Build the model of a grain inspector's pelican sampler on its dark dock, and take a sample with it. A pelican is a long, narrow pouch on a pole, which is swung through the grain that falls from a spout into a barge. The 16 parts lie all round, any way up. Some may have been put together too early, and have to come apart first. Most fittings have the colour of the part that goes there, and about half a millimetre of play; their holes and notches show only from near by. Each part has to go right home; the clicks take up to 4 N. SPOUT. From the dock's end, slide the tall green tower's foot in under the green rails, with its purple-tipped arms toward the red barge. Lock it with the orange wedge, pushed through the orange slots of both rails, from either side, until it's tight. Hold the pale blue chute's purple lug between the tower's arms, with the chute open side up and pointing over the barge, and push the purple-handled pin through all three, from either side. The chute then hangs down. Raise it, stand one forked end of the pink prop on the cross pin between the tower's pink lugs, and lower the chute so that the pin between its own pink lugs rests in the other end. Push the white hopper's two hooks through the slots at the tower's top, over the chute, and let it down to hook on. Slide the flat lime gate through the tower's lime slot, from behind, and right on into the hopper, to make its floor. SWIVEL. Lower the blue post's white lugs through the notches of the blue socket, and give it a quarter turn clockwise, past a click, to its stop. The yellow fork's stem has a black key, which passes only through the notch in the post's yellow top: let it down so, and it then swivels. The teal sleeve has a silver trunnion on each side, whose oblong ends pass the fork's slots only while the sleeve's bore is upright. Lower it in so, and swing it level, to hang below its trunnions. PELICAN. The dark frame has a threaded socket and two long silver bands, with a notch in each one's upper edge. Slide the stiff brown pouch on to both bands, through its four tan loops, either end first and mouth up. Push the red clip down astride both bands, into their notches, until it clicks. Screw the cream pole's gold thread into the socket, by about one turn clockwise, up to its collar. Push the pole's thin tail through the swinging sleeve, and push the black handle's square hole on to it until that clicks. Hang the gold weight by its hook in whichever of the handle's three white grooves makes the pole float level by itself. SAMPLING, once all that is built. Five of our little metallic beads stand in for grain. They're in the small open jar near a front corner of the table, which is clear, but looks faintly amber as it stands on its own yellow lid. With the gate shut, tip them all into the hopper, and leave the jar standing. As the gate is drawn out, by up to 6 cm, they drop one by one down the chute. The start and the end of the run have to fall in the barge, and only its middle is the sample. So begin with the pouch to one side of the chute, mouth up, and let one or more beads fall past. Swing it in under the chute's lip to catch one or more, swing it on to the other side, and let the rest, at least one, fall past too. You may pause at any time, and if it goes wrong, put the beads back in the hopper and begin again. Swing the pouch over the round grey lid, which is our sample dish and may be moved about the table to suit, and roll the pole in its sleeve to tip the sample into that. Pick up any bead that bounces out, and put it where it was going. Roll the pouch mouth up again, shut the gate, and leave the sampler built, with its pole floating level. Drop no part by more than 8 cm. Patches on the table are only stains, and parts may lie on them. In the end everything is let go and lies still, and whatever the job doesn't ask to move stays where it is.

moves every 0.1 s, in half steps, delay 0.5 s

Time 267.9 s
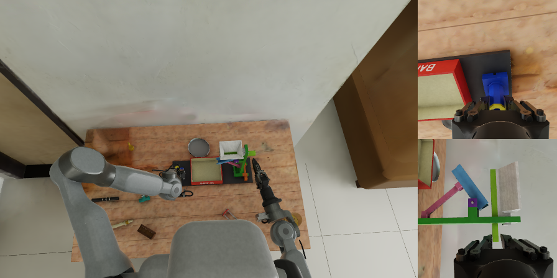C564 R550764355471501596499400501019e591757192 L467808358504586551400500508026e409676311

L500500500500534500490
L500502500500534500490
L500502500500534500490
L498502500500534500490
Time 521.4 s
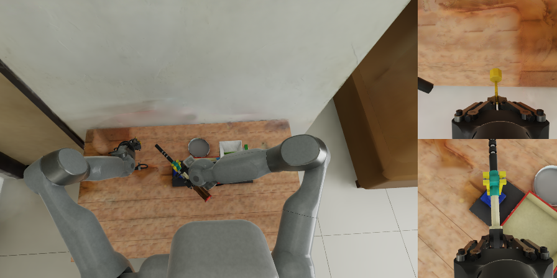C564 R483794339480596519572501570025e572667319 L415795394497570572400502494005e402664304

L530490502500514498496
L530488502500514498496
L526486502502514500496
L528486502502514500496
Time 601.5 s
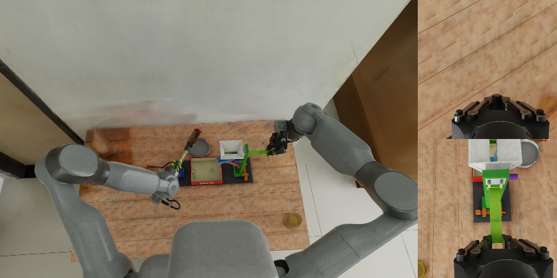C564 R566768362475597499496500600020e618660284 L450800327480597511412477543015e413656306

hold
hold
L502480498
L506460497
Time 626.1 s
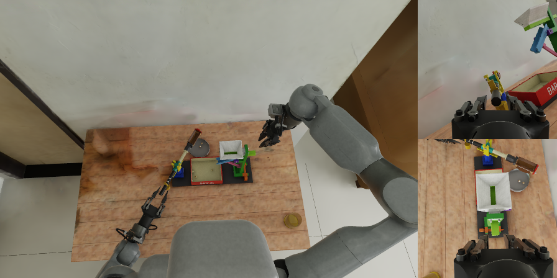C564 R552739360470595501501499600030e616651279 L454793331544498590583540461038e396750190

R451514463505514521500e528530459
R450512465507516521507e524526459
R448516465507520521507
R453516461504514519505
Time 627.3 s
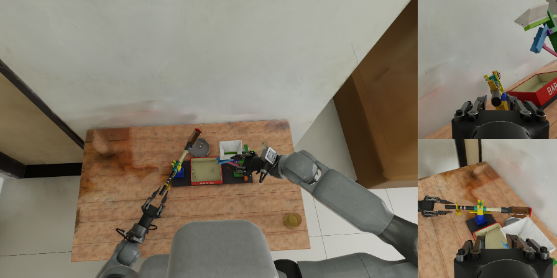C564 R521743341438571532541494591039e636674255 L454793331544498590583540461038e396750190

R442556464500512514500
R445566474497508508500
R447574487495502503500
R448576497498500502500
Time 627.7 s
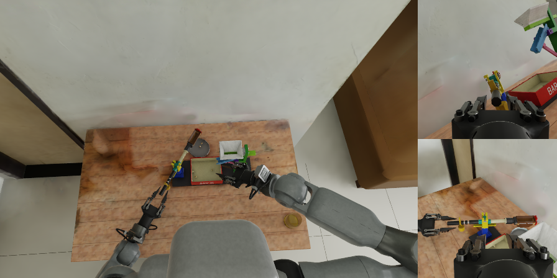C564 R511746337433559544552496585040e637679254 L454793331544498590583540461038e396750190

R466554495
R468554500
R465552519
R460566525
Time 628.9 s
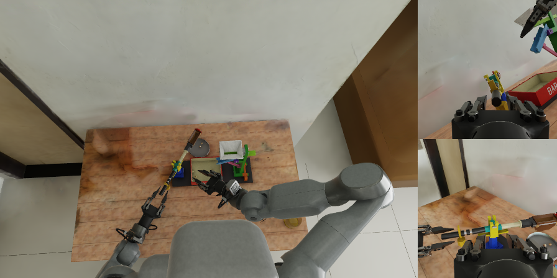C564 R488773341431550552561501579040e612677300 L454793331544498590583540461038e396750190

R472544516
R476536513
R476532513
R478530513
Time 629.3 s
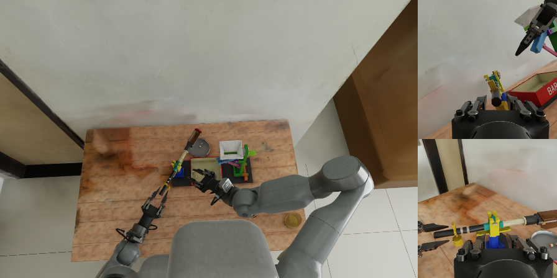C564 R482782346431550552561501580040e604685308 L454793331544498590583540461038e396750190

R483524510
R487520508e489522507
R487516506e492520503
R489512505
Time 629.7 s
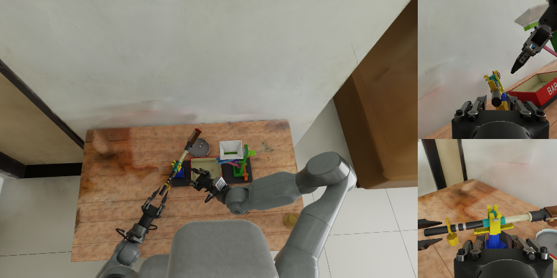C564 R477791349431550552560501580040e597691313 L454793331544498590583540461038e396750190

R490510503
R492508503
R492508503
R492506503
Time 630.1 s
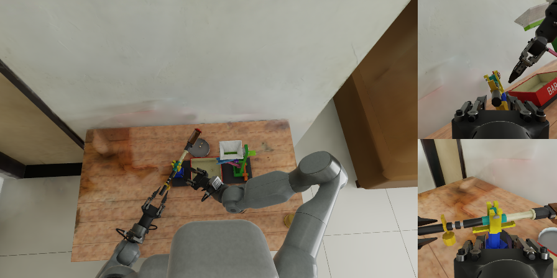C564 R474795352431550552561501580040e594695315 L454793331544498590583540461038e396750190

R492506503
R494504501
R496502501
hold
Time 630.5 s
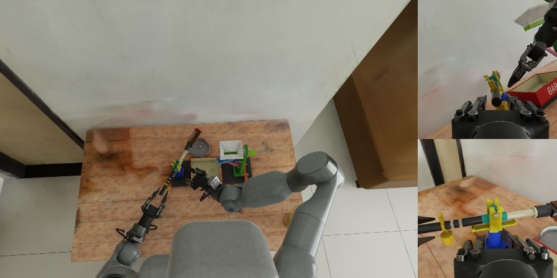C564 R473797352431550552561501580040e592697316 L454793331544498590583540461038e396750190

hold
hold
hold
hold
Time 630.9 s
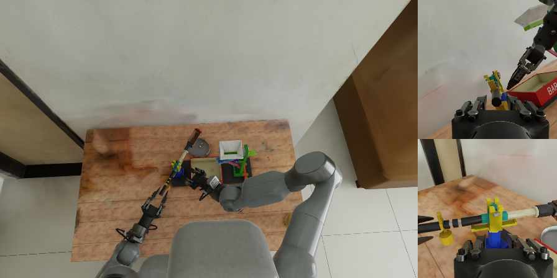C564 R472799353431550552560500580040e591698316 L454793331544498590583540461038e396750190

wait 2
R494508503 L495500493
R489518507 L492502485
R485524508 L491502481
R485526510 L491500479
R489516507 L494500487
R491510505 L492500485
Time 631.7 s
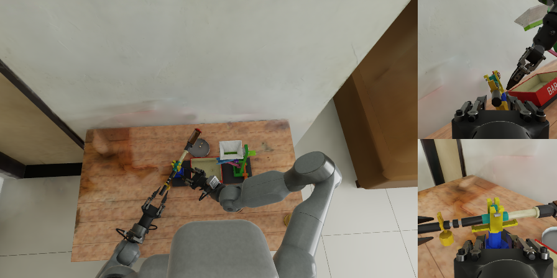C564 R471799353431550552560500580040e591698317 L454793331544498590583540461038e395749189

R489508507 L489496478
R487510508 L488498472
R489510507 L489498474
R489510507 L489498478
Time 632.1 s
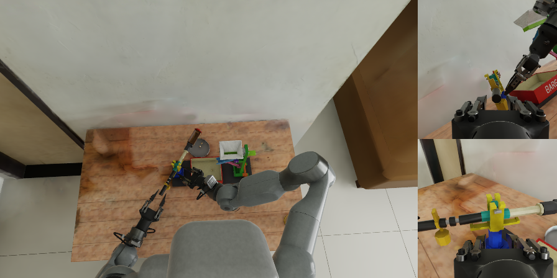C564 R469803355431550552560500580040e588701318 L452794327544498590583540461038e394747187

R493506505 L494498485
R495502503 L496494487
R498502502 L496488487
R498502502 L493488489
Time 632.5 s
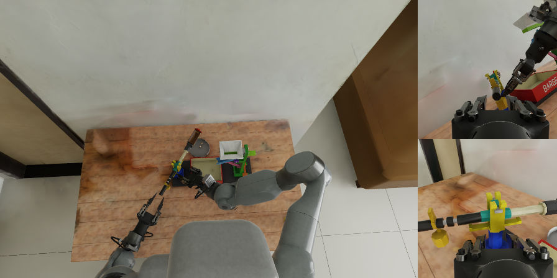C564 R467805356431550552560500580040e585703319 L450793323544498590583540461038e393743185

R498502500 L493488489
R498502502 L493490489e486480500
L495490491e486482500
R498500502 L499492492
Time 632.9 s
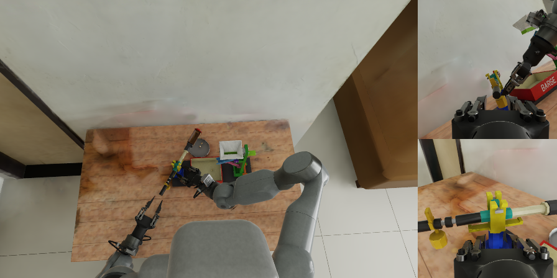C564 R466806357431550552560500580040e584704319 L449792319544498590583540461038e392740183

L497492492
R498502500 L495492493
L497492494
R498502502 L497492494
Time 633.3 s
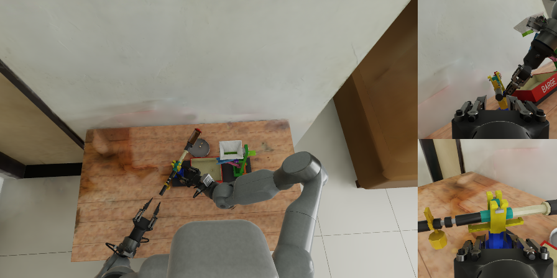C564 R465806357431550552560501580040e584704319 L447790317543498590583540461038e390737182

L497494494
L497494494
L497492494
R498502500 L497492494e488484502
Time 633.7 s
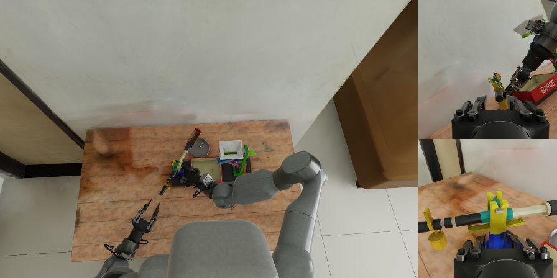C564 R465806358431550552560501580040e583704319 L447789316544498590583540461038e389734181

L495492493e485484504
R498502502 L499494492
L499496494
hold
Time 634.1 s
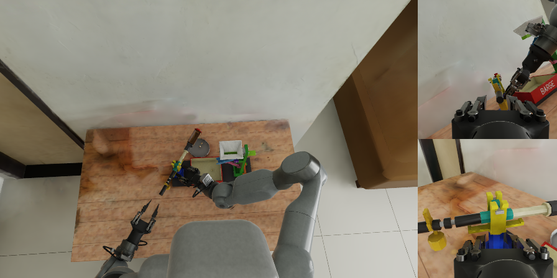C564 R465806358431550552560501580040e583704319 L446788314544498590583540461038e389732180

hold
hold
hold
R500500500498500500460
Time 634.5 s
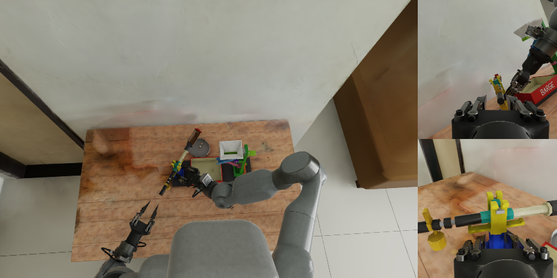C564 R465806358431550552560501580040e583704320 L446787313544498590583540461038e387730181

R500502500498500500460
R500498502500500500471
R500498502500500500475
R502500502500500500475
R500500502500500500475
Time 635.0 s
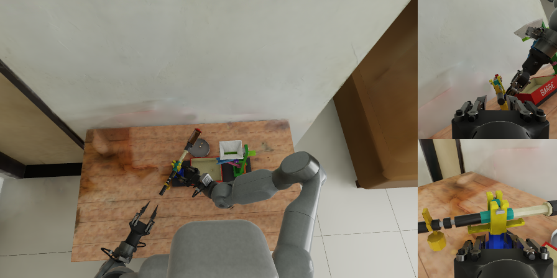C564 R464807358431550552560501580034e583705320 L446786313544498590583540461038e387730180

R500500500
hold
R502500502500506500490
R502500502500510500490
R500500500500512500490
R500500500500510500490
R500500500500510500490
R500500502500512502490
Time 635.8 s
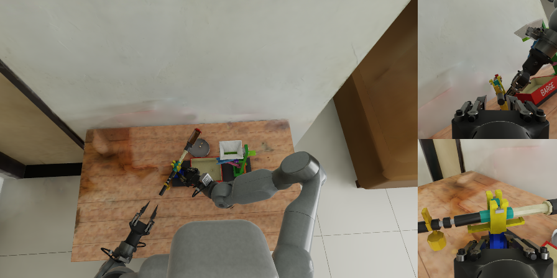C564 R464807358431551552561501580026e583705320 L445786313544498590583540461038e387730180

R500500502500512502490
R500500502500512500490
R500500500500500500490
R500500500500500500490
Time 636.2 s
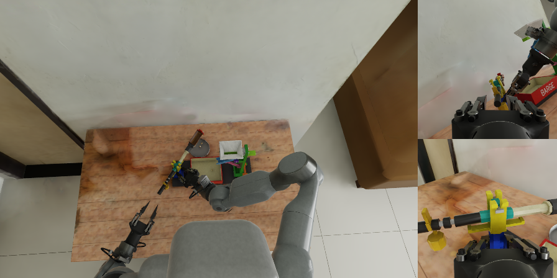C564 R465807358435551556566501575026e581706320 L445786313544498590583540461038e387730180

R504500501
hold
hold
hold
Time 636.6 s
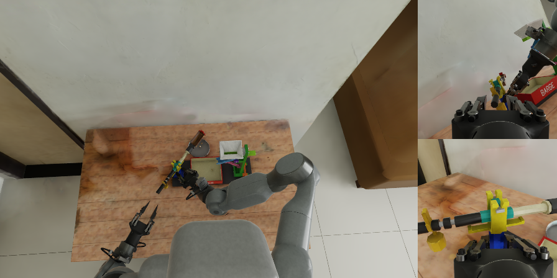C564 R465807358438550561570501571026e579708320 L445786313544498590583540461038e387730180

R502498500500500500516
R502498500500500500516
R502498500500500500514
hold
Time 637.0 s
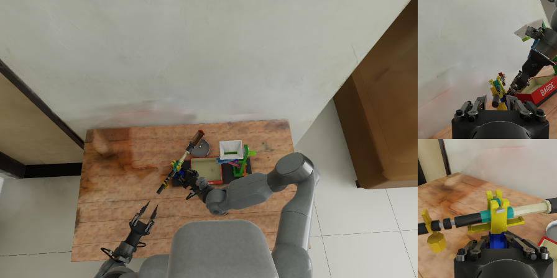C564 R465807358438550561570501571026e579708320 L445786313544498590583540461038e387730180

hold
hold
hold
hold
R512492487
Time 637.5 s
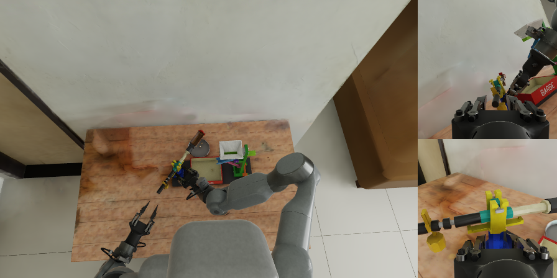C564 R465807358439550561571501571040e580708320 L445786313544498590583540461038e387730180

R521482477
R537472467
R544462462
R550446456
R551432454
R553424453
R553424455e576458458
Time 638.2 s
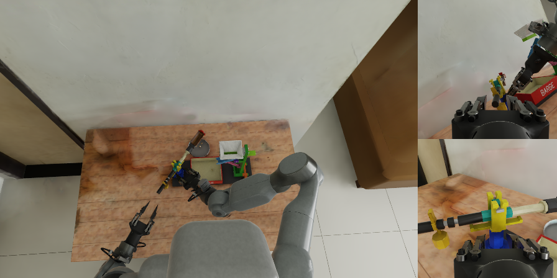C564 R467804355438550561570501571040e583706319 L445786313544498590583540461038e387730180

R534454474e551480469
R515482496
R504496503
hold
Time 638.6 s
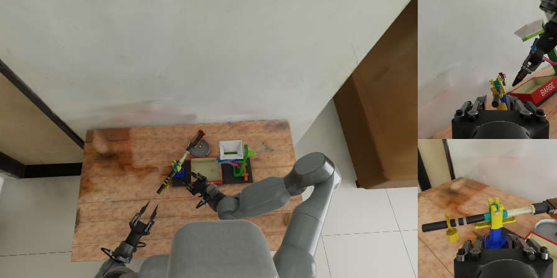C564 R476793346438550560570501571040e592698316 L445786313544498590583540461038e387730180

hold
hold
hold
hold
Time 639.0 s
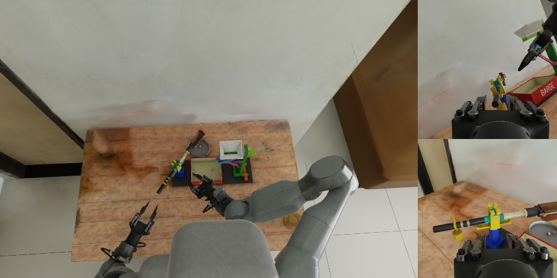C564 R482785341438550561570501571040e601694311 L445786313544498590583540461038e387730180

hold
hold
hold
hold
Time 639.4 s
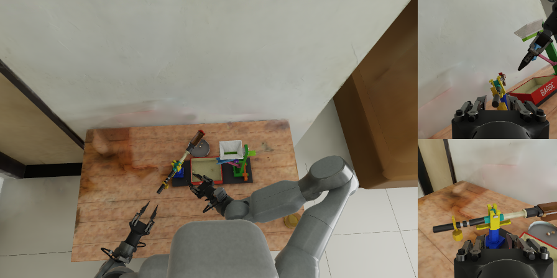C564 R482785341438550561571501571040e601694311 L445786313544498590583540461038e387730180

hold
hold
hold
hold
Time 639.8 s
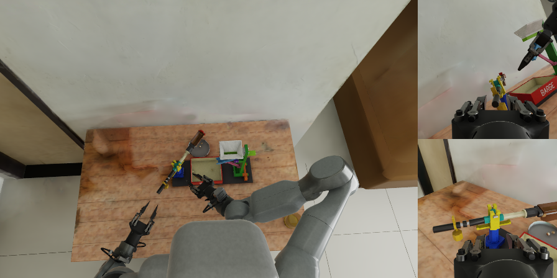C564 R482785341438550561571501571040e601694311 L445786313544498590583540461038e387730180

hold
